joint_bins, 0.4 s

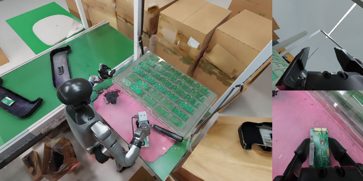R joints -10 -57 4 -18 23 39 48, 260 -164 20, 40 59 -70, 82 -57 -1, 47. L joints -32 28 26 26 -83 56 -70, 308 181 228, 39 -49 78, -75 32 58, 67. Camera -54 -431 1000, 39 40 -83, 71 -70 0

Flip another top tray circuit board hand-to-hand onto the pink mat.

129 128 127 130 127 124 130 202 128 128 128 128 128 128 128 213
